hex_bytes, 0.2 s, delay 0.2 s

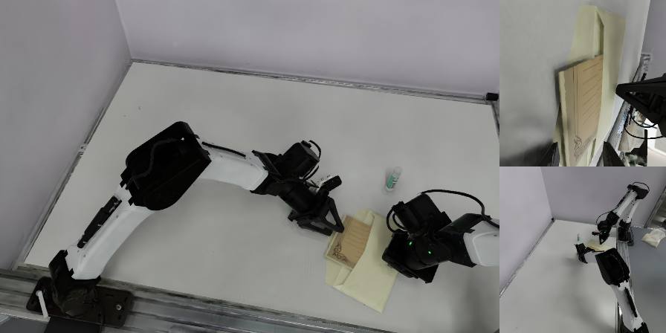R 308 843 362, -15 96 23, -84 -25 49, 0. L 187 837 442, 73 54 -42, 47 -84 -28, 37. Camera 863, 0 80 59, 100 0 0

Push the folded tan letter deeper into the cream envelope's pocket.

800800800800800800FFF7FD87189D800800800971
